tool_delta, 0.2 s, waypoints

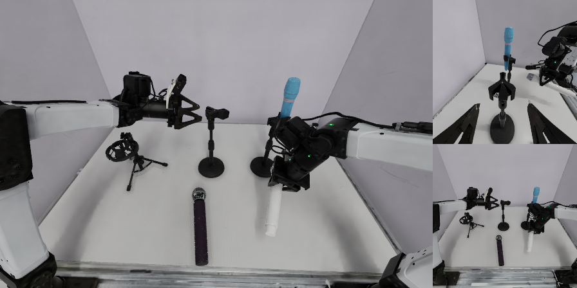R 190 461 343, -23 95 19, -92 -28 27, 34. L -60 312 518, 97 18 17, 18 -2 -98, 76. Camera 592, 1 65 76, 100 -1 0

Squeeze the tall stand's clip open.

R494522471476481485466 L500500500500500500499
